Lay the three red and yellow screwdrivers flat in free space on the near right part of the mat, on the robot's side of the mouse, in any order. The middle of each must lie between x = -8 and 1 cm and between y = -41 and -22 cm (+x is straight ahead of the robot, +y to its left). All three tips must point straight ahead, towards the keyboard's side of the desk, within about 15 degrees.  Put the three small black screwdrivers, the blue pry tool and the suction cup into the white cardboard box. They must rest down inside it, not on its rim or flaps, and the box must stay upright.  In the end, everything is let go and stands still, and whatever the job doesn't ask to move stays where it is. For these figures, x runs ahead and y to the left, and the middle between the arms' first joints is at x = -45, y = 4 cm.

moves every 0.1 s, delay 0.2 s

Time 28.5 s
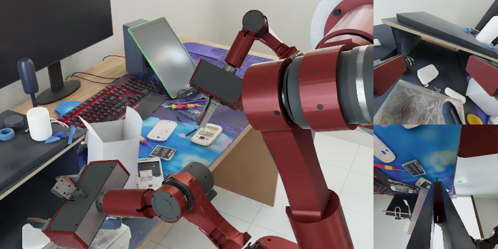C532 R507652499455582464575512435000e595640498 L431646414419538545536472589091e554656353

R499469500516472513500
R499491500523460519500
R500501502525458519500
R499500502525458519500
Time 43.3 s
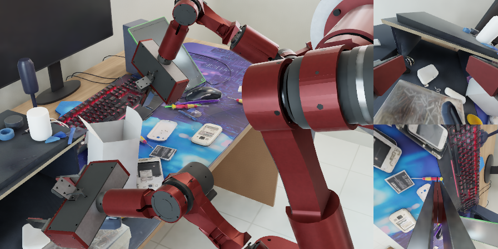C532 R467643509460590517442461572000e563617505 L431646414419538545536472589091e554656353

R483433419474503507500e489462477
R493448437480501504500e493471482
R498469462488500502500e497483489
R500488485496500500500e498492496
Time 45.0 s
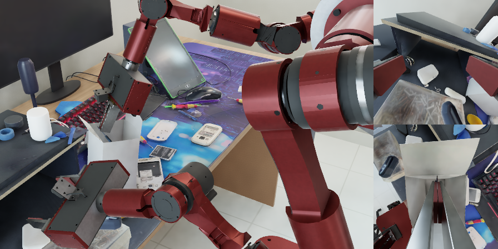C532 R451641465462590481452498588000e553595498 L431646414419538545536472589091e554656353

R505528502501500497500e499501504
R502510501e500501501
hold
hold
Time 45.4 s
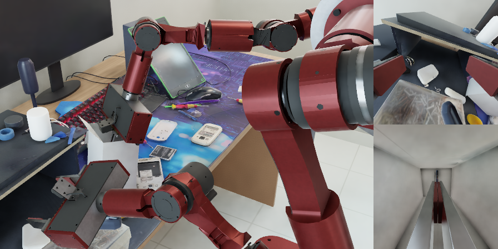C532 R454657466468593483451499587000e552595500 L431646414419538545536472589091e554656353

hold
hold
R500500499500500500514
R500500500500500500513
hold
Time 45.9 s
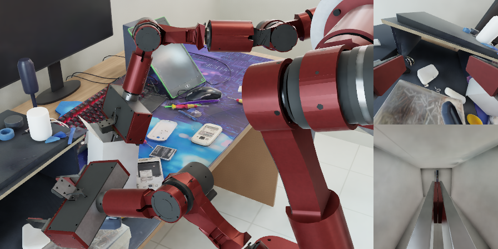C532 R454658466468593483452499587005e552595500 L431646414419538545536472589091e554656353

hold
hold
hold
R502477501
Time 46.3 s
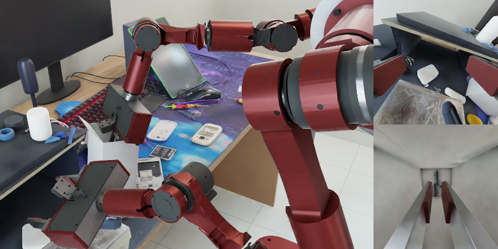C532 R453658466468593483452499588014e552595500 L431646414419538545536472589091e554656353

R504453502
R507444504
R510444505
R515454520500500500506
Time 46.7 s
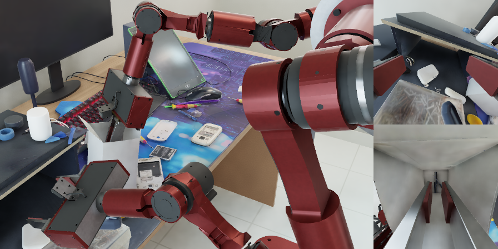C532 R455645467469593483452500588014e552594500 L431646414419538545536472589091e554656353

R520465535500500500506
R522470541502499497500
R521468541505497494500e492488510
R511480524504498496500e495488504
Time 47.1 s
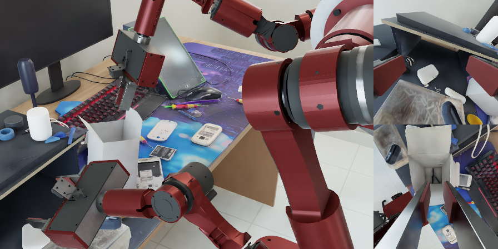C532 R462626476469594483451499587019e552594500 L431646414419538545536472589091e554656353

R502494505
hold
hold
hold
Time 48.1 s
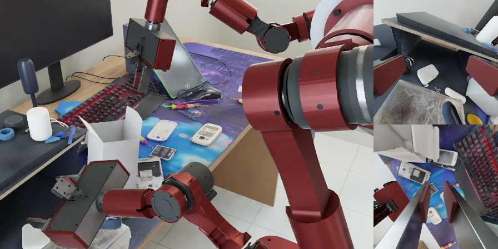C532 R470634508479597490447497585019e553604515 L431646414419538545536472589091e554656353

R575579594507493488500e548558556
R568562571506493489500e545544543
R545537542504497492500e529525526
R518514516501499497500e512510510
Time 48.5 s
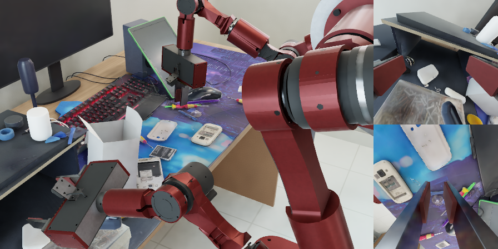C532 R497668550496600499439498579019e568627538 L431646414419538545536472589091e554656353

R503503503
hold
hold
hold
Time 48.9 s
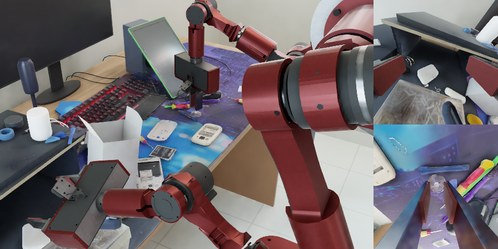C532 R505674558501600501437500577019e575632544 L431646414419538545536472589091e554656353

R500501500
R500502500
R500503500
R500503500
R500503500
R500503500
R501503500
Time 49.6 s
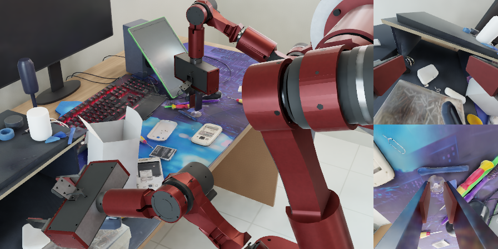C532 R505675558500600501437499577019e575633544 L431646414419538545536472589091e554656353

R501503500
R500503500
R500503500
R500503500
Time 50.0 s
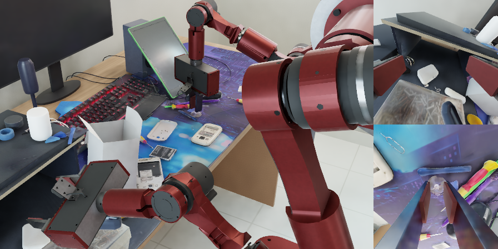C532 R505676557500600501437500577019e575633544 L431646414419538545536472589091e554656353

R500503500
R500503500
R500503500
R500503500
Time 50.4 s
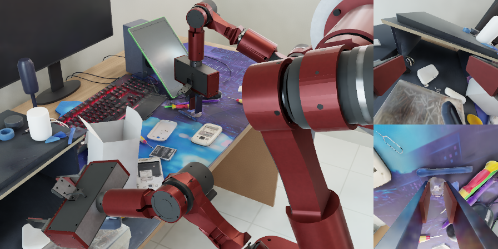C532 R505677557500600501437500577019e576633543 L431646414419538545536472589091e554656353

R500503499
R500503500
R500503500
R500503500
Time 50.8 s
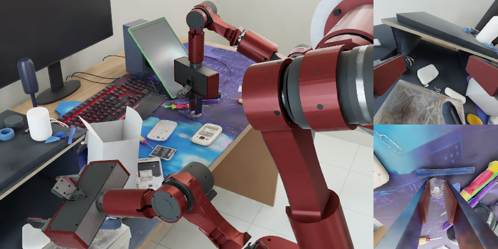C532 R505678557500600501437500577019e576633543 L431646414419538545536472589091e554656353

R500503500
R500503500
R501503500
R501503500
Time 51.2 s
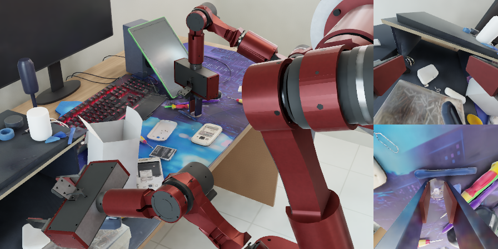C532 R505679557500600501437500577019e576634543 L431646414419538545536472589091e554656353

R500503500
R500503500
R500500500
R500500500
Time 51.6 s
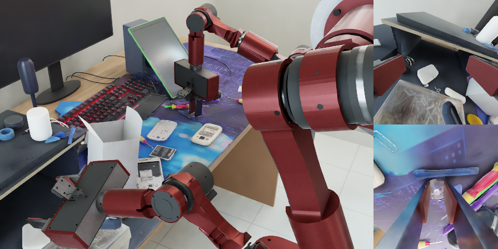C532 R505680557500600501437500577019e576634543 L431646414419538545536472589091e554656353

R501500500
hold
R500500500
R500499500
R500500500500500500481
R500500500500500500481
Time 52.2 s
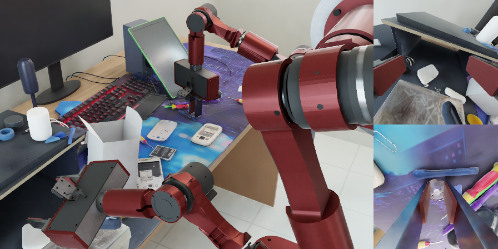C532 R505680557500600501437499577019e576634543 L431646414419538545536472589091e554656353

R500500500500500500494
hold
hold
hold
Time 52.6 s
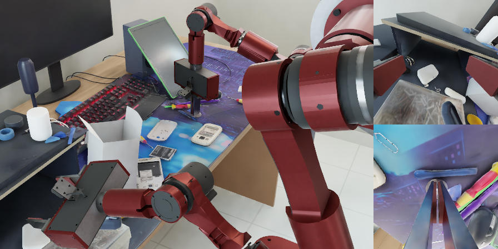C532 R504679557500600500437499577002e576634543 L431646414419538545536472589091e554656353

R500483500
R500465500
R499476500
R499494500
hold
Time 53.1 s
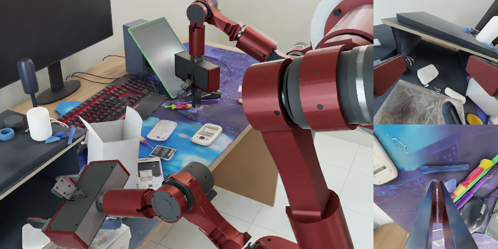C532 R505672558500600500437500577002e574632544 L431646414419538545536472589091e554656353

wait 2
R490495493499501502499e495496495
R465483472498504507499e482486482
R435465443496506512499e468472465
R417448414493507516499e460458449
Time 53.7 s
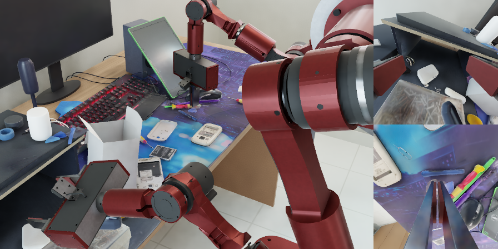C532 R501670555498600499438499578002e571629541 L431646414419538545536472589091e554656353

R413434390491507518499e462449437
R425428375490505517499e470446433
R443428368490503516499e481447434
R463434373491502513499e491453438
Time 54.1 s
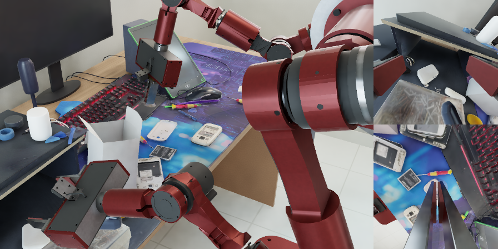C532 R468647516474596490449495586002e558612521 L431646414419538545536472589091e554656353

R481450396493500509499e498463451
R493470435495499506499e502479470
R499488475498499503499e502493489
R500498496
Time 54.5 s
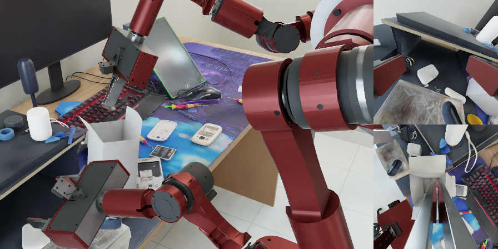C532 R453623469458588480452497588002e553595498 L431646414419538545536472589091e554656353

hold
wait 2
R499508499501500499499e499499501
R496528499501500497499e498500504
R495551499502500494499e498501507
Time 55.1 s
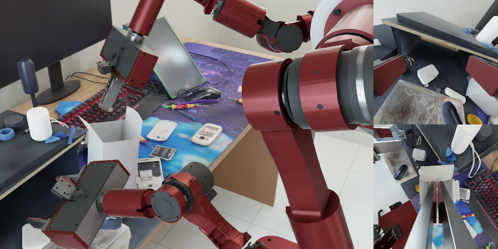C532 R453622465457588479451497587002e553594496 L431646414419538545536472589091e554656353

R498565501503501493499e497502509
R503569501502500493499e498504509
R505560503502500494499e498502508
R506539502501500495499e498501505
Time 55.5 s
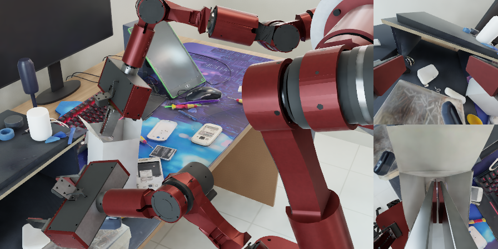C532 R452644465464591482452498587002e553594498 L431646414419538545536472589091e554656353

R503515501e499500502
R500502501
hold
hold
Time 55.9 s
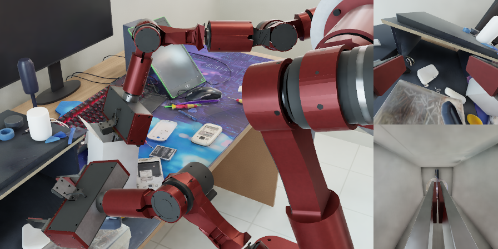C532 R454658466469594483451500587002e552594500 L431646414419538545536472589091e554656353

hold
hold
R500500499500500500514
R500500499500500501514
R500500500500500500505
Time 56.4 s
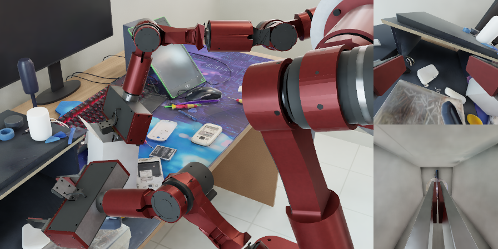C532 R454658466469594483451500587006e552594501 L431646414419538545536472589091e554656353

hold
hold
hold
R502476501
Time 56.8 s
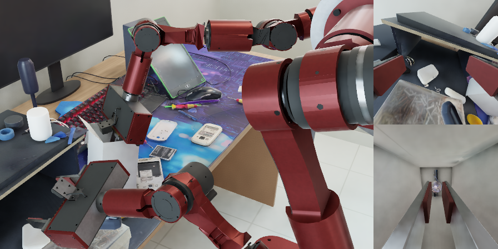C532 R454658466469594483451500587015e552594501 L431646414419538545536472589091e554656353

R504453502
R507445503
R511444505
R516454521505494504510
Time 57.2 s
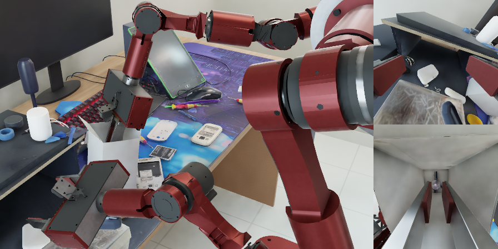C532 R455646467469594483452500588015e552594500 L431646414419538545536472589091e554656353

R520464535510488507510
R521469538512488506500
R522469540512488505500e504512502
R512482523515471504500e501506506
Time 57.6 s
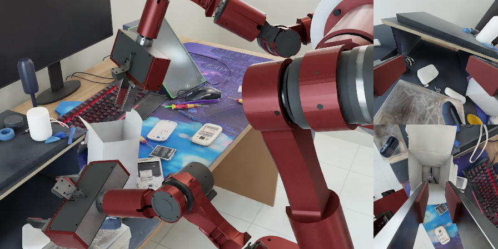C532 R462626477465593488442488580025e554598499 L431646414419538545536472589091e554656353

R502497504519456504500
R500501501519452504500
R500500501520452503500
R499500501511475502500
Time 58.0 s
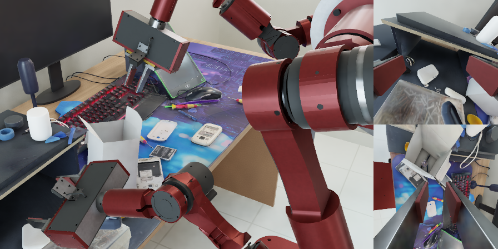C532 R467620484462592493413467536025e554601502 L431646414419538545536472589091e554656353

R499500502502496500500
hold
Re502500495
Re502501495
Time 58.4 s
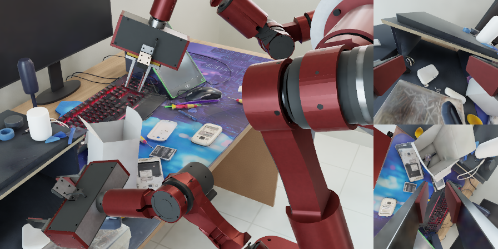C532 R466620485462592493407462501025e553601506 L431646414419538545536472589091e554656353

hold
hold
hold
hold
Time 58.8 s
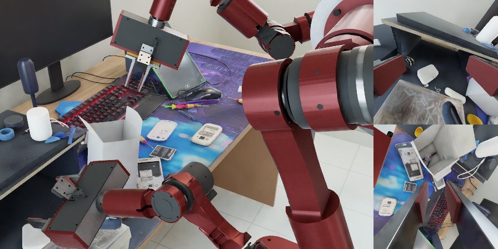C532 R466620485463593494407463501025e553601506 L431646414419538545536472589091e554656353

hold
hold
hold
R499503508501499501500e501505504
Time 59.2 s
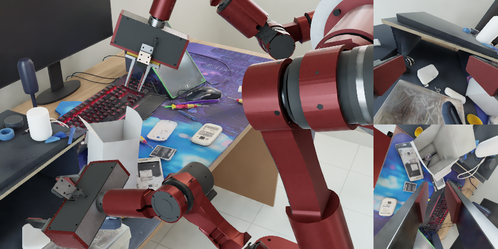C532 R466620485463593494407463502025e553601506 L431646414419538545536472589091e554656353

R497511530506498503500e503515517
R498524557512497504500e507528533
R504536577518494504500e514539546
R514546589523491503500e524548556
R527557589526488499500e535553561
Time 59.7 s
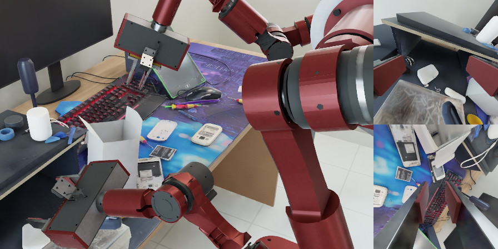C532 R466627502459591504409459492025e556609516 L431646414419538545536472589091e554656353

R540562581528484496500e545551562
R551566569528481492500e555549560
R557564556524481489500e557539553
R558557539520481488500e555531544
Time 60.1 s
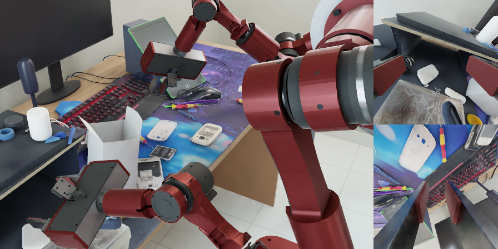C532 R479651536457585529415471457025e571630540 L431646414419538545536472589091e554656353

R549545527515485490500e545521533
R530527515508491494500e528511519
R512510505503497497500e510504506
R502501501
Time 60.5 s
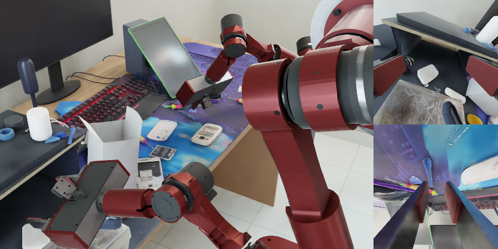C532 R500672551460582541427498432025e591642556 L431646414419538545536472589091e554656353

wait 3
R500501500
R500503501
R500503501
R500503501
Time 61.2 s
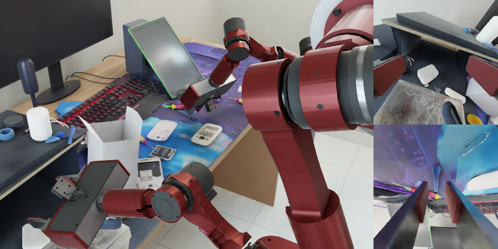C532 R502674552461582541428500431025e593643558 L431646414419538545536472589091e554656353

R500503501500501500500
R500503500
R500503500
R500503501
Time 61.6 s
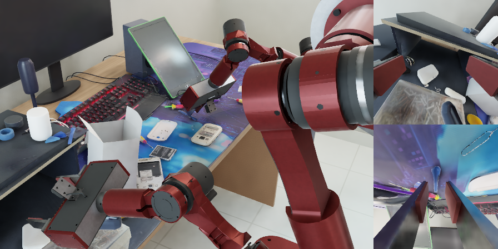C532 R502675552461582542428501431025e593643558 L431646414419538545536472589091e554656353

R500503501500501501500
R499503500
R500503500
R500503500
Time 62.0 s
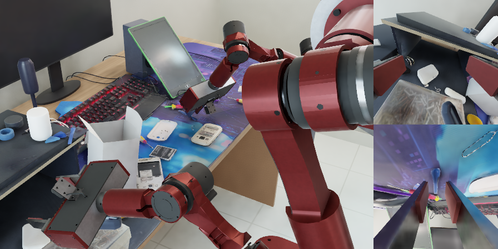C532 R501676552460582542427500431025e594643557 L431646414419538545536472589091e554656353

R500503500
R500503500
R500503500
R500503500
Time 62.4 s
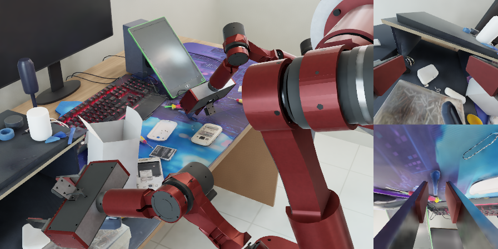C532 R501677552460582542427500431025e594644557 L431646414419538545536472589091e554656353

R500503500
hold
R500502500
R500503500
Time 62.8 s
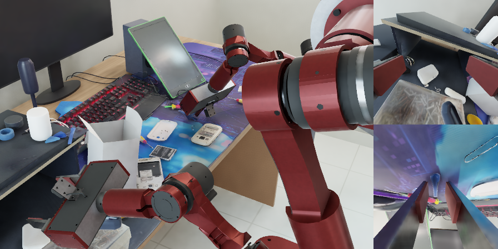C532 R501678552460582542427500431025e595644557 L431646414419538545536472589091e554656353

R500503500
R500503500
R500503500
R500503500
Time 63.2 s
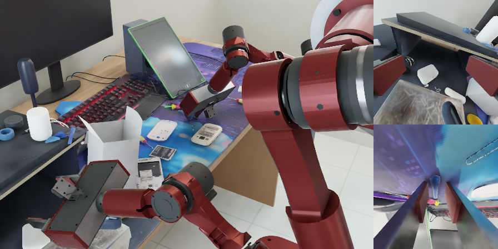C532 R501679552460582542427500431025e595644557 L431646414419538545536472589091e554656353

R500500500
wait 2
R501499500
R501499499
hold
R501500500500500500475
R501500500500500500475
R500500500500500500489
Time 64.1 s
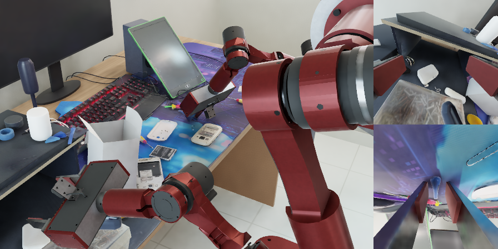C532 R501679552460582542427500431018e595644557 L431646414419538545536472589091e554656353

R500500500500500500489
R500500500500500500489
R500482500
R500465500
R493455490496505505490
R488453479491511508490
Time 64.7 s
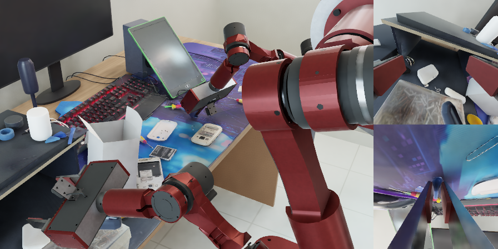C532 R502675552461582542427500432012e593643556 L431646414419538545536472589091e554656353

R482458467489513509490
R479465461489512509490
R478466459489512509490
R478467460489512509490
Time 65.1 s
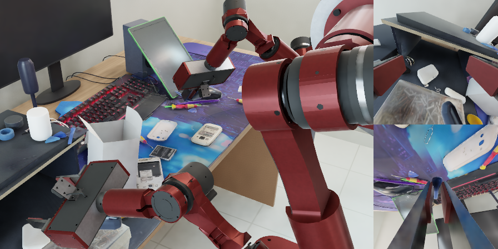C532 R496656542458582538418483445012e583638549 L431646414419538545536472589091e554656353

R478467459488512508490
R478466458487512507490
R487480475482525511490
R496494493477540515490
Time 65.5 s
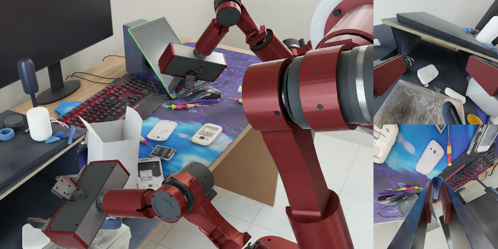C532 R487642525454583532413464467012e573633533 L431646414419538545536472589091e554656353

R501501499476544516490
R500500499477543516490
R500501498487523508490
R501501498497504501490
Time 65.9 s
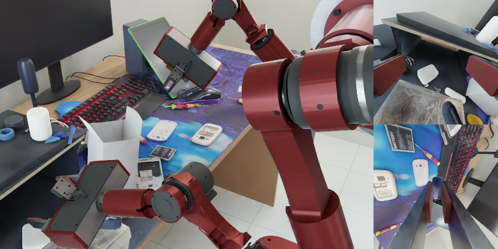C532 R485639522454583531424445534012e572631518 L431646414419538545536472589091e554656353

hold
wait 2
R494497497498501501490e496496499
R480487488491504504490e487486493
R464475474483508506490e477472486
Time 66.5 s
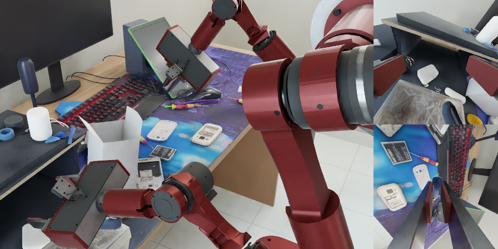C532 R484639521454583531432445547012e572630513 L431646414419538545536472589091e554656353

R454465457476510507490e470460480
R453459441472509507490e471454476
R458455427470508505490e475451473
R466455418470506502490e480450471
